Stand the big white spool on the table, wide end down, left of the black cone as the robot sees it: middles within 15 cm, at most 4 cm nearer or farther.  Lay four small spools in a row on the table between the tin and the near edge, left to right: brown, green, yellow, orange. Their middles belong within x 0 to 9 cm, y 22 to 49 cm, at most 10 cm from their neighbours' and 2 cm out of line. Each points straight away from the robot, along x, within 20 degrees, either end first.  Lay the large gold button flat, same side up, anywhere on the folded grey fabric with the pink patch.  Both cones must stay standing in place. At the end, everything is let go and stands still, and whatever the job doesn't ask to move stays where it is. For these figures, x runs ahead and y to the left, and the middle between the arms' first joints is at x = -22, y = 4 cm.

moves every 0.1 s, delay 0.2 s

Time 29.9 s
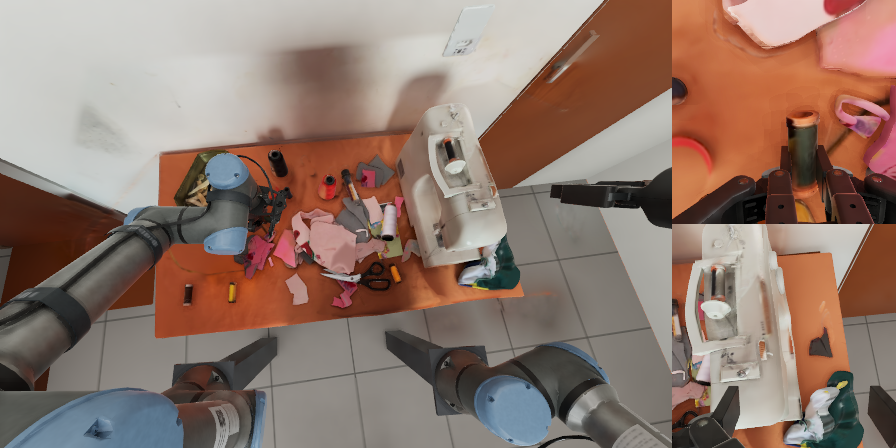C574 R599597298497589546600501504088 L447694315500600500478500402019

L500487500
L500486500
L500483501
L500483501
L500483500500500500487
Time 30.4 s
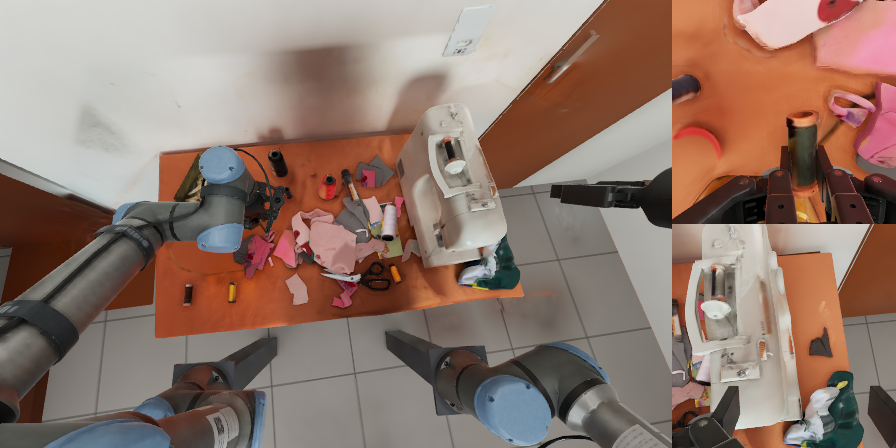C574 R599597298497589546600501504088 L447688315500600500478500402013

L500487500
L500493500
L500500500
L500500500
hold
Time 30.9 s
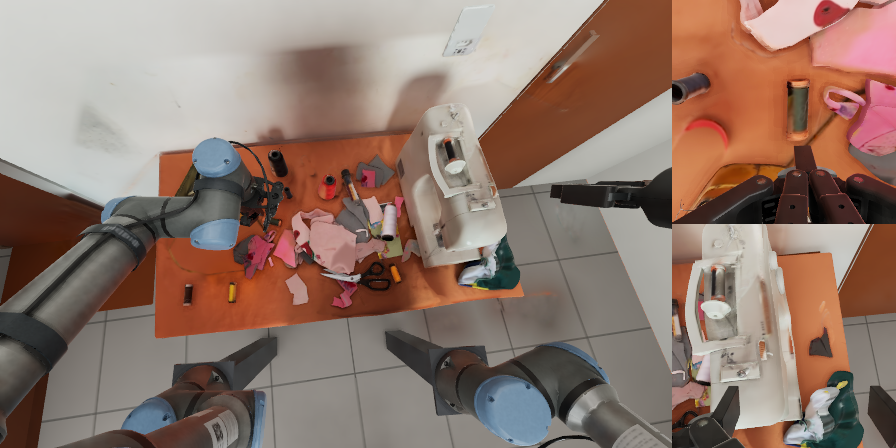C574 R599597298497589546600501504088 L447683315500600500478500402000

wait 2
L500502500500500500531
L500505500500500500531
L503510499500501500529
L505514499500502500517
L508516498499503500505
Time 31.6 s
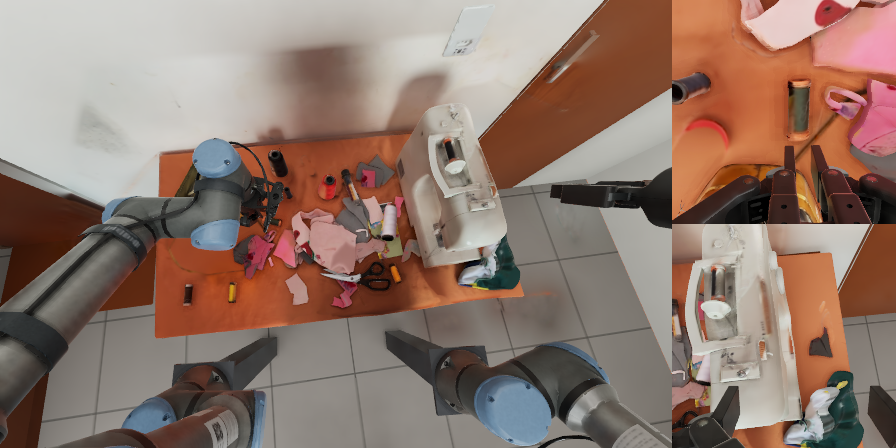C574 R599597298497589546600501504088 L447684315500600500478500402026

L507515498
L505516498
L502517499
L500518500
L500518500
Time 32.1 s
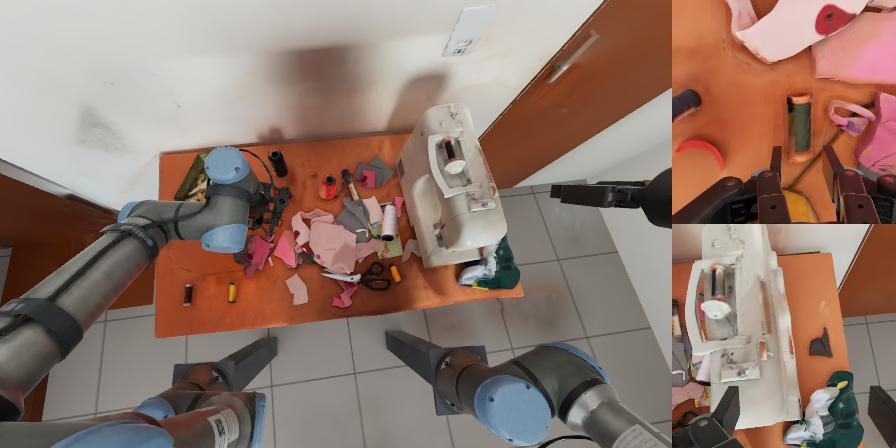C574 R599597298497589546600501504088 L449692315500600500476500403031

L500517500
L500517499
L500513499
L500510499
L500505500
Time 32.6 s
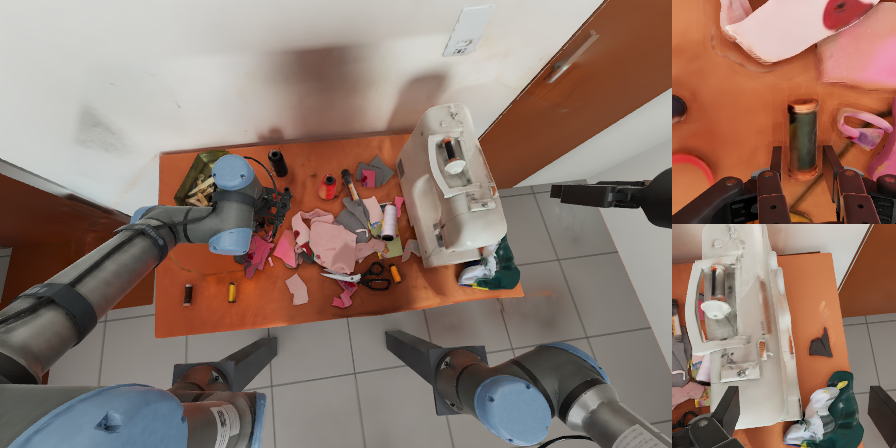C574 R599597298497589546600501504088 L449698315500600500476500403031

L500503500
L500501500500501500469
L500500500500501500469
L500500500500500500471
L500499499500500500481
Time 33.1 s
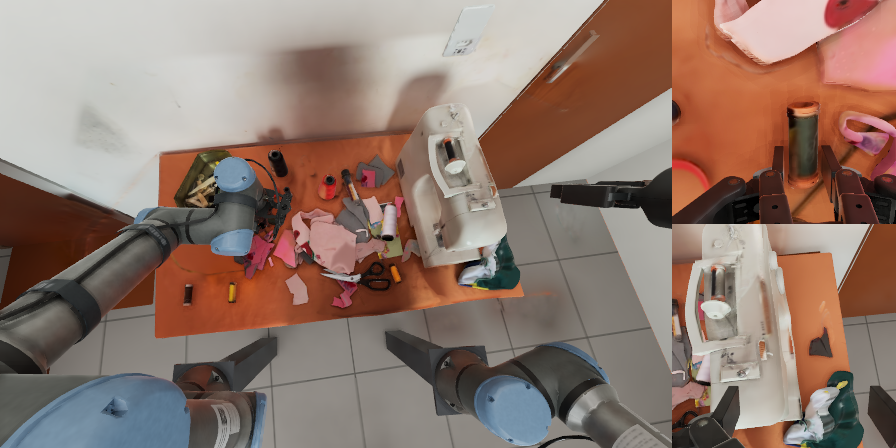C574 R599597298497589546600501504088 L449699315500600500475500403018

L500499499500500500481
L500499499500500500481
L500493500
L500487500
L500482501
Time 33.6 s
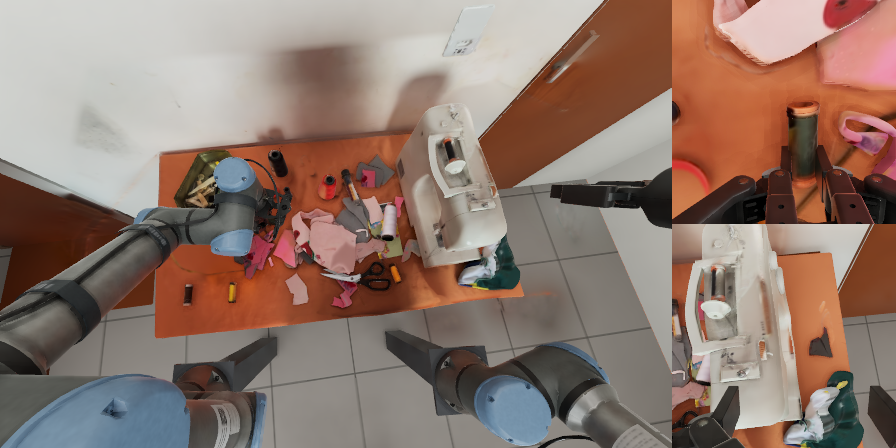C574 R599597298497589546600501504088 L449699315500600499476499403018

L500482501
L500482501
L500482501
L500482501
L500487501
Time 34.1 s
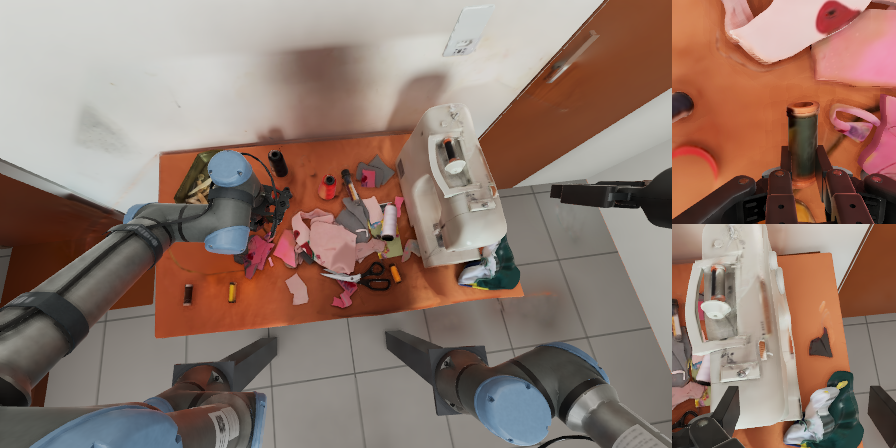C574 R599597298497589546600501504088 L449691315500600499476499403018

L500493501
L500498501
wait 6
L498499498500499500490
L491497494500494500490
L480495486500486501490
L470493479500478501490
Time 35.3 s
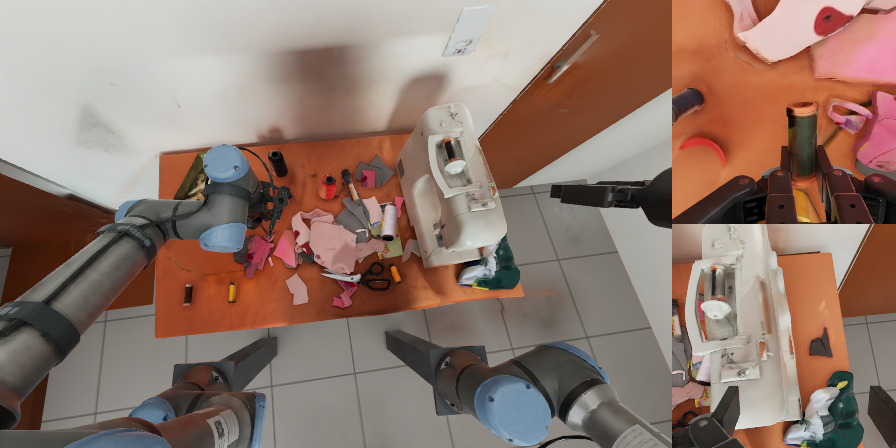C574 R599597298497589546600501504088 L449688314500600500477500403018

L464492471500472500490
L459492465500466500490
L458493458500462500490
L458495453500458500490
L460498448500456500490
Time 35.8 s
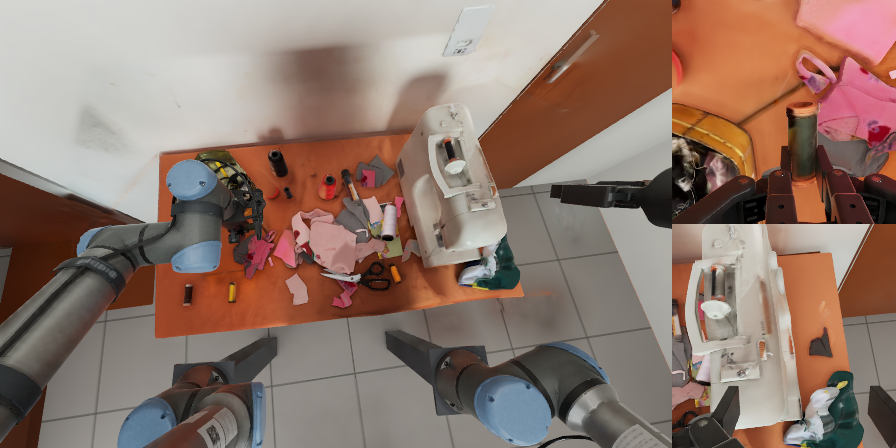C574 R599597298497589546600501504088 L432684301500600500523500403018

L464502446500454500490
L469505445500454500490
L475508446500455500490
L480511448500456499490
L486514453500459499490
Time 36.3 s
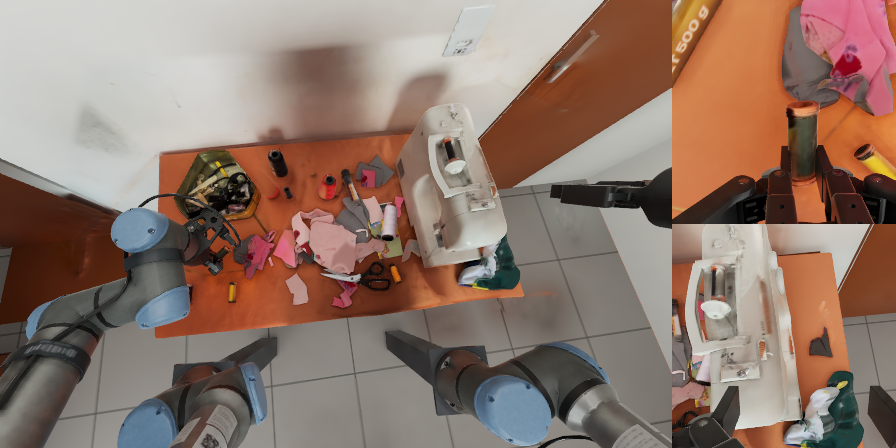C574 R599597298497589546600501504088 L417685277500600500581500441018

L490515458500462500490
L494515465500468500490
L496513471500473500490
L498511479500480500490
L499507487500488500490
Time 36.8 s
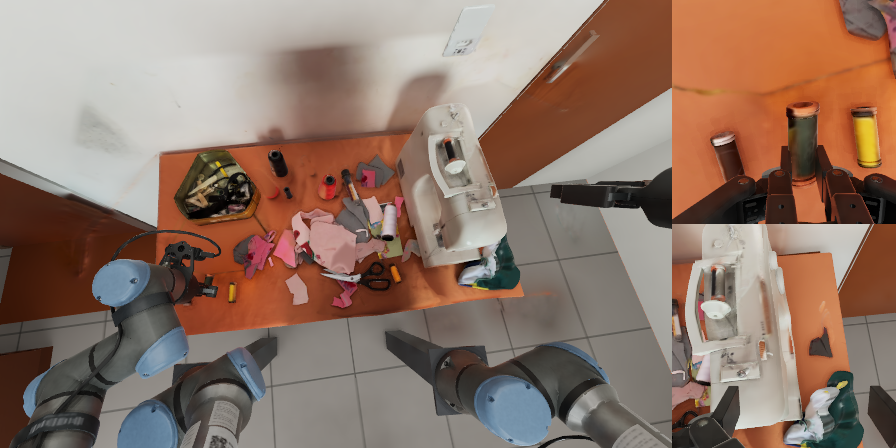C574 R599597298497589546600501504088 L412691259500600500600500494019

L500504494499495500490
L500501498
hold
hold
hold
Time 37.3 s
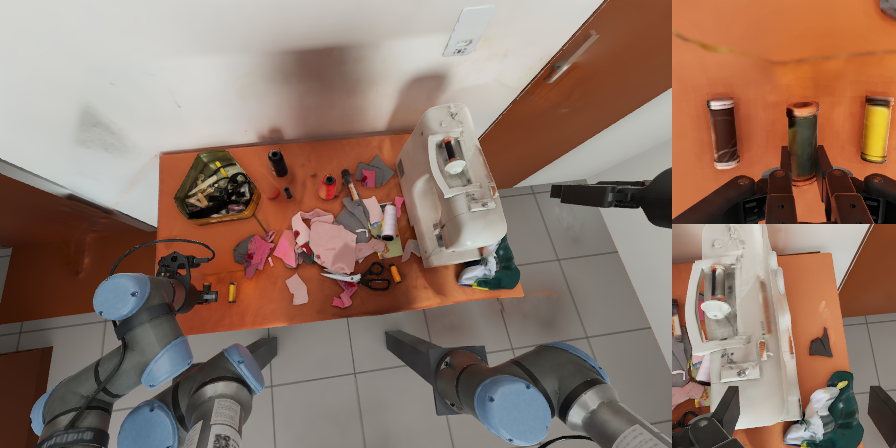C574 R599597298497589546600501504088 L412692255500600500600500505019

hold
L500506500
L500511500
L500514499
L500512499
L500510499
L501509500
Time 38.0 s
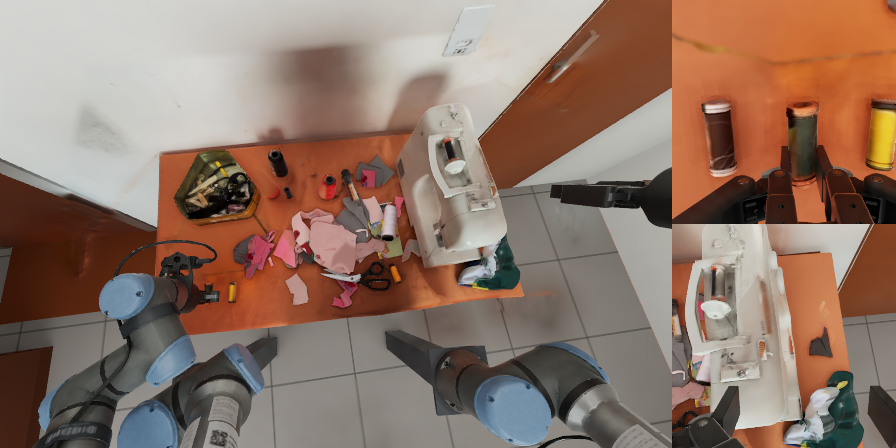C574 R599597298497589546600501504088 L412696255500600500600500505019

L501508500
L501505500
L500503499
L500501499500500500515
L500500499500500500515
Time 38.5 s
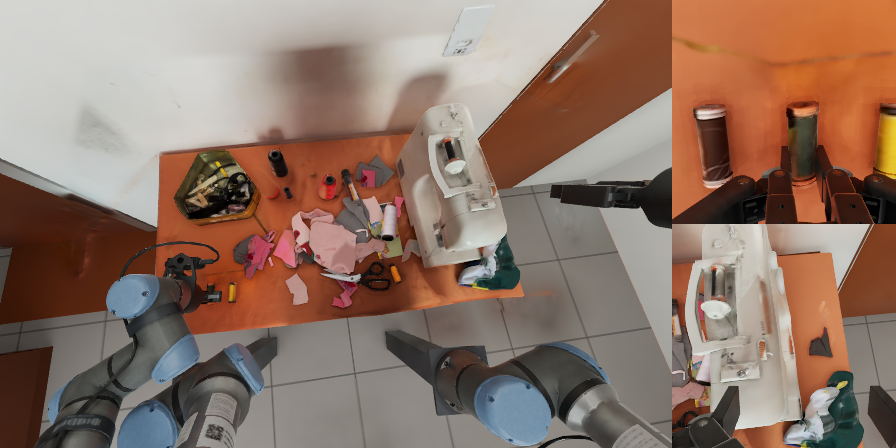C574 R599597298497589546600501504088 L412699256500600500600500505019

L501499500500500500515
L501499500500500500508
L500494500
L500488500
L500483500
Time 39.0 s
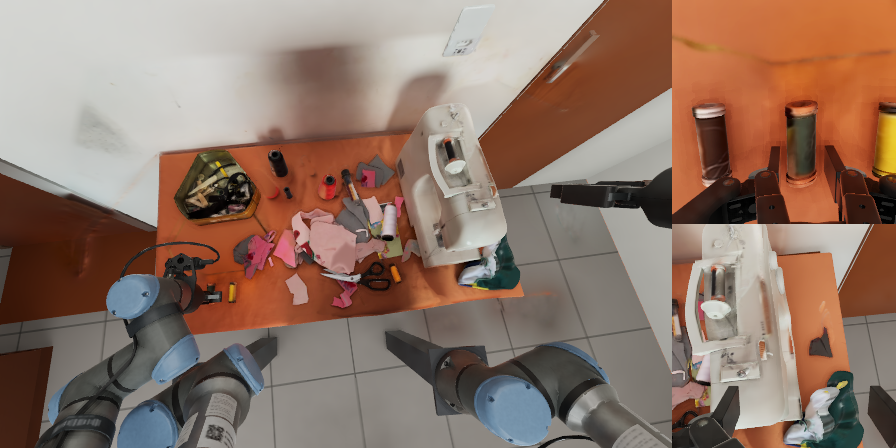C574 R599597298497589546600501504088 L412698255500600499600500505034

L500483500
L500489500
L499495501
hold
hold
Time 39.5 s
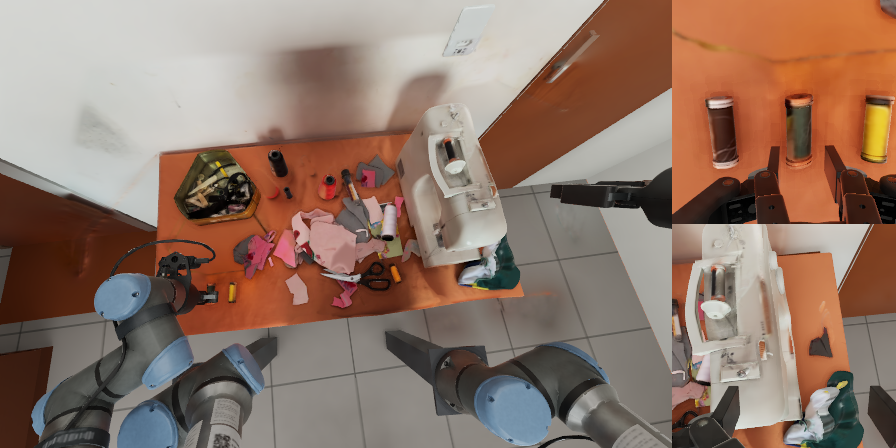C574 R599597298497589546600501504088 L412692255500600500600500505034

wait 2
L501498502
L505495508500499499500
L511490517500499497500
L519486526499498495500
L527482534499498494500
L537480541497497494500
L547480546496496494500
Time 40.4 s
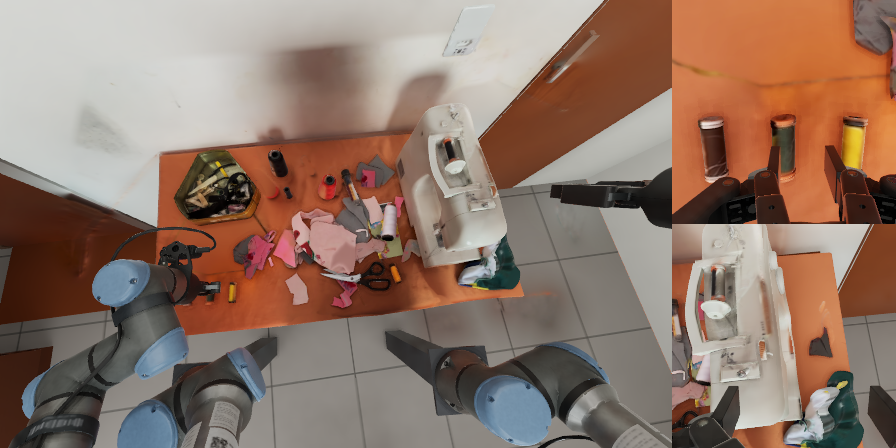C574 R599597298497589546600501504088 L417687264504600499600496507034

L559481548495496494500
L571483548494495493500
L584486545492495494500
L596491540490495495500
L606496531489496497500
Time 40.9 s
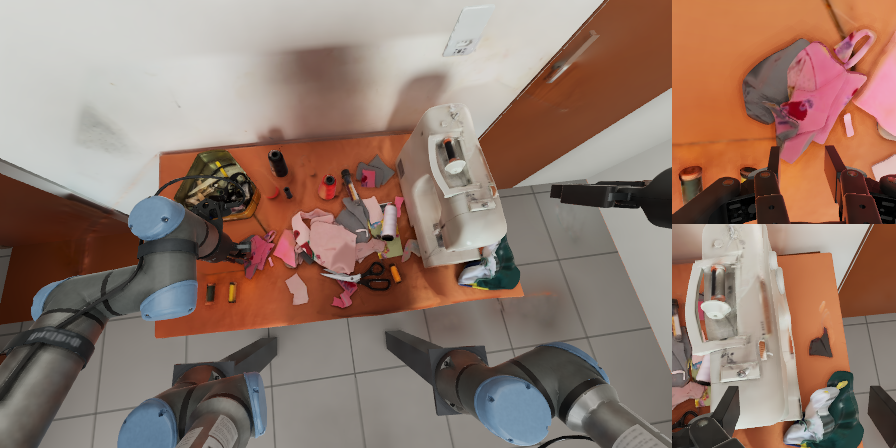C574 R599597298497589546600501504088 L445679286515599492598487515034

L613501520488496498500
L617506508488495499500
L618510495488495501500
L615513484488496502500
L608516474488497503500
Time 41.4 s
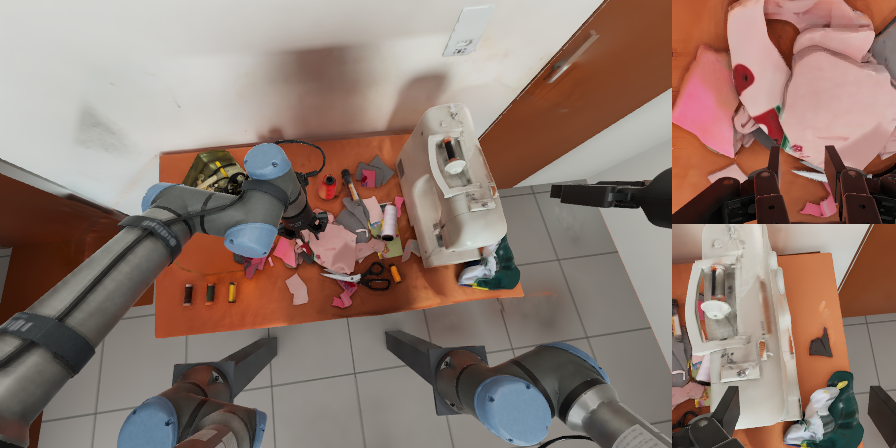C574 R599597298497589546600501504088 L495679295519595476596487524034

L597517468490497504500
L583517465491497505500
L568515467493498505500
L549513472494498503500
L530508481497499502500
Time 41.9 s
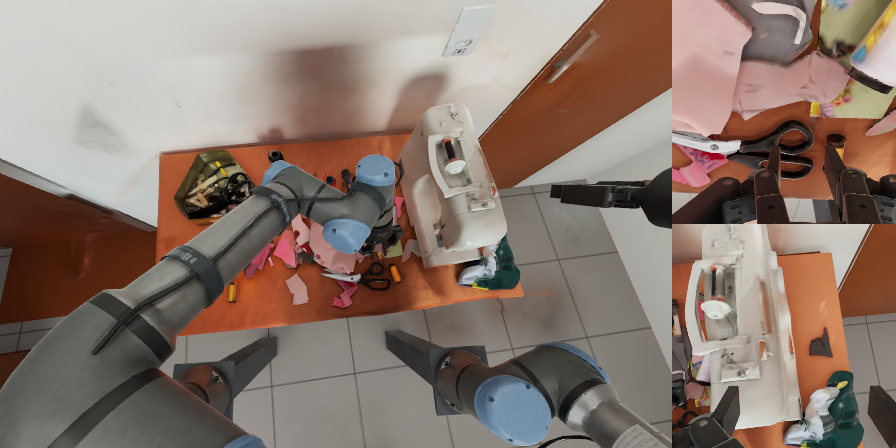C574 R599597298497589546600501504088 L538686282514591462595498530034

L512504491
L503501497
hold
hold
hold
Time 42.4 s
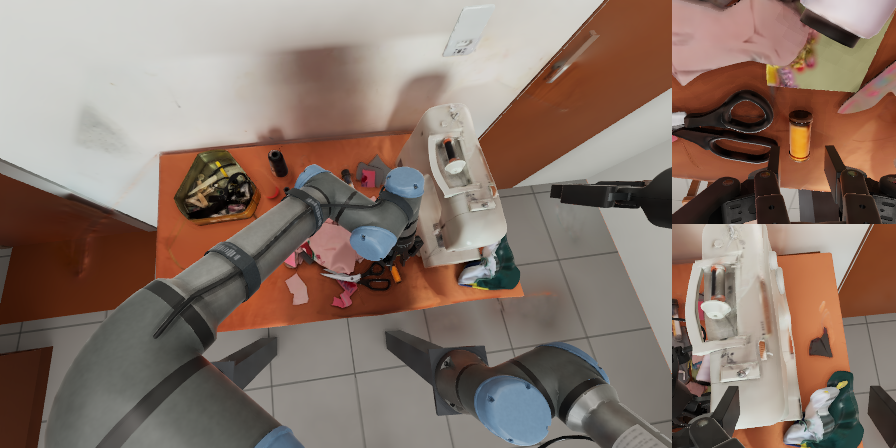C574 R599597298497589546600501504088 L546688278513591460595500531034

L502506498505500502500
L503512497510499503500
L504514496512499504500
L502512496507499502500
L502512496
L501514495
L502515495
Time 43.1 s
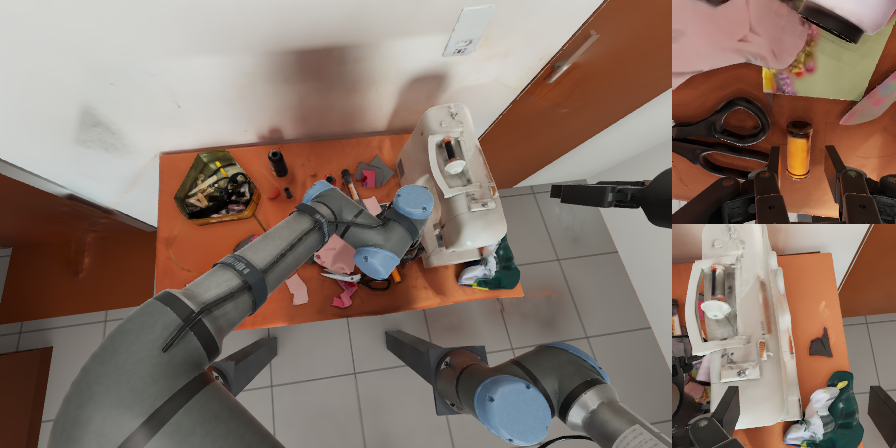C574 R599597298497589546600501504088 L547694276510595471595500532034

L502511496
L501508497
L501506497
L500504498
L501502499
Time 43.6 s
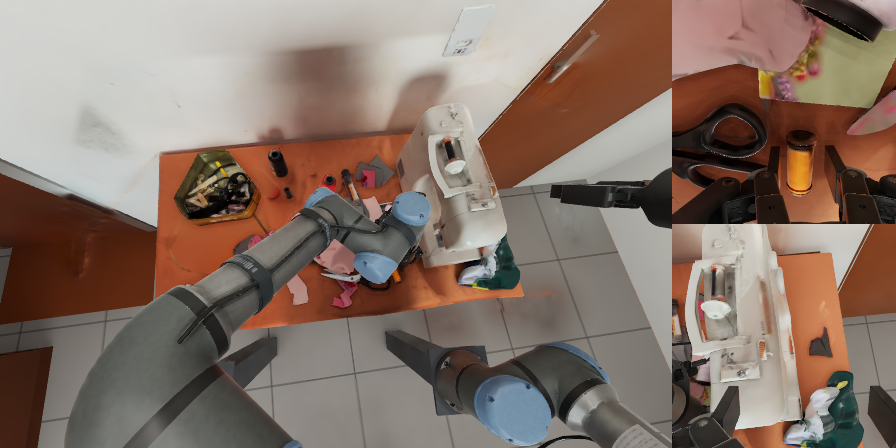C574 R599597298497589546600501504088 L547699275510595471595500532034

L500500500500500500466
L500499500500500500466
L500498500500500500468
L500498500500500500481
L500498501500500500481
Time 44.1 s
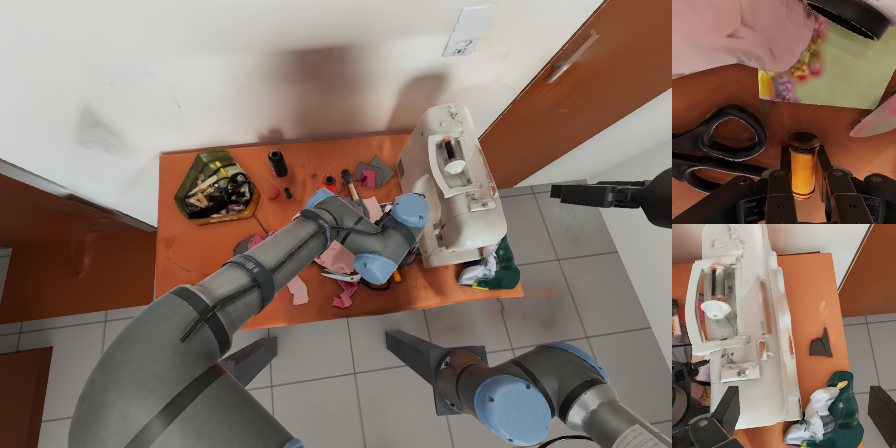C574 R599597298497589546600501504088 L547699274509595471595501532018

L500497501500500499481
L500492503
L499487504
L499484505
L498483505
L498483506
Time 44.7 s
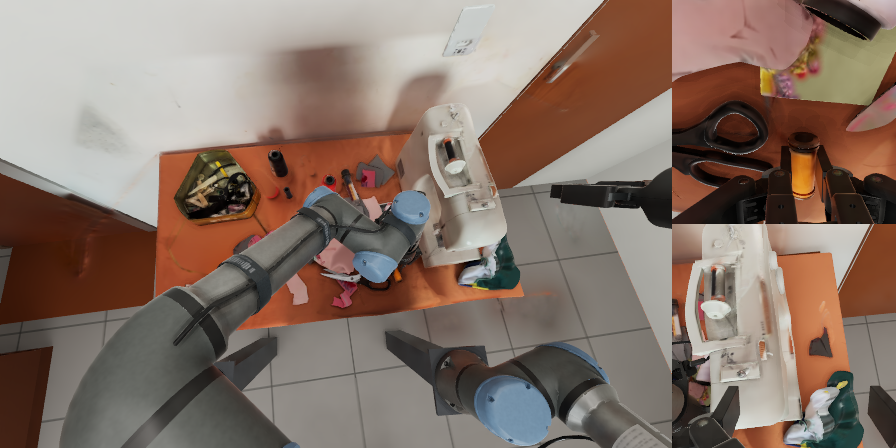C574 R599597298497589546600501504088 L547696275510595470595500532019

L498483506
L499483506
L499488504
L499493503
L499498501
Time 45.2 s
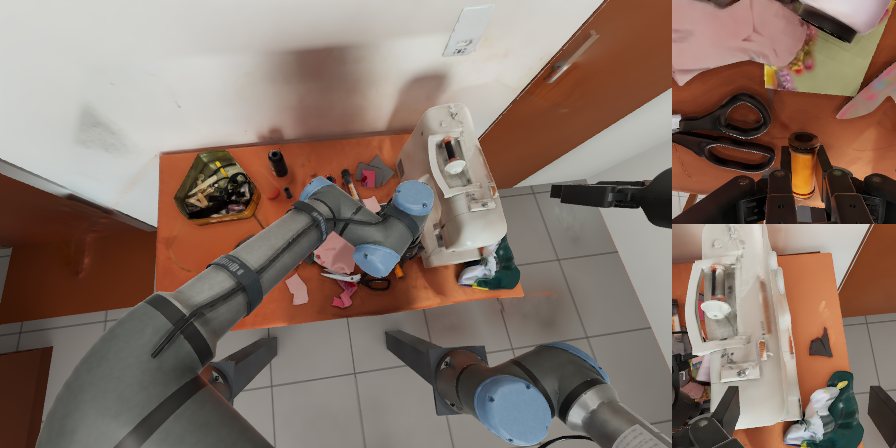C574 R599597298497589546600501504088 L546689277510595470595500532019

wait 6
L494499503
L477498509501502500490
L451496516502503501490
L425494520502505501490
L405493520502506501490
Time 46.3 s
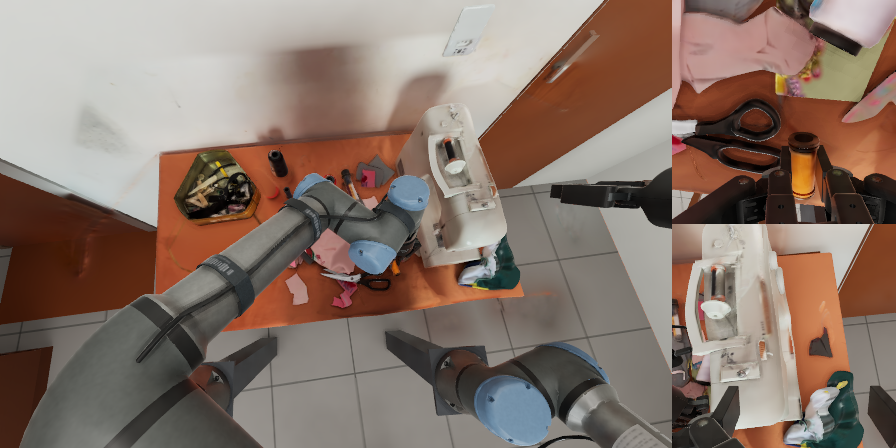C574 R599597298497589546600501504088 L538687280509595471595500530019

L391494513502507500490
L383496502502508500490
L381498490501508500490
L386501478500508501490
L396505468499508501490
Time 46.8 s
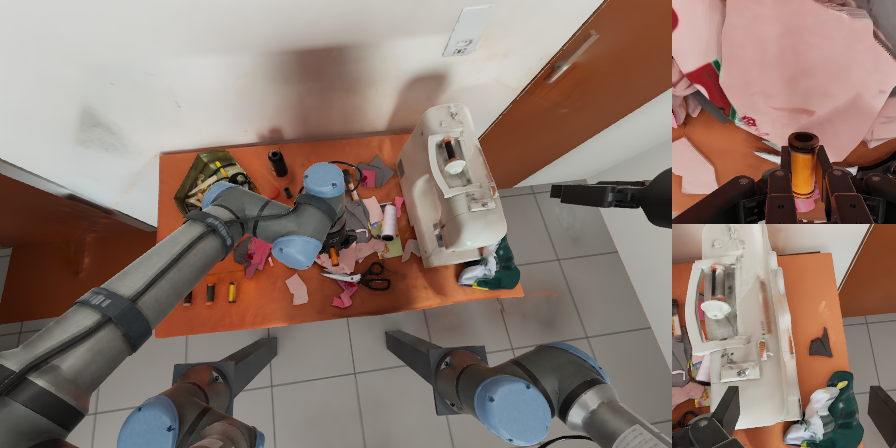C574 R599597298497589546600501504088 L489685284506596473598500519019

L409508460498508500490
L424509458498507500490
L441509460498506499490
L458508467498505499490
L476506479499503499490
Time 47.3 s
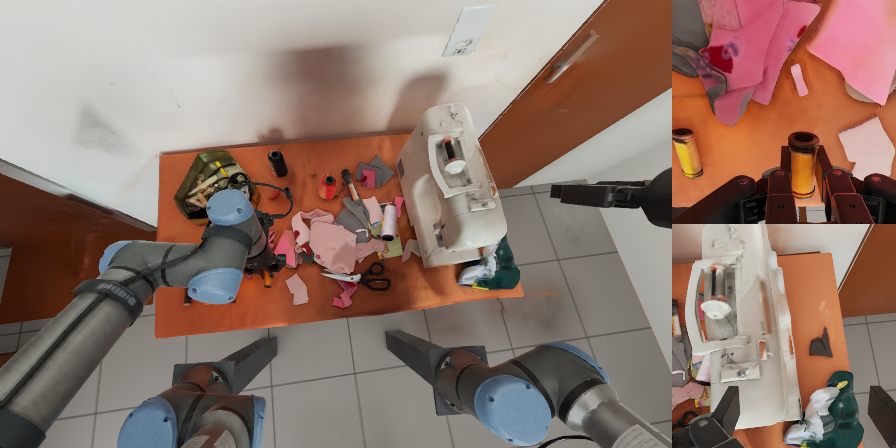C574 R599597298497589546600501504088 L448688266502595470600500507019

L490503490
L498501497
hold
hold
hold
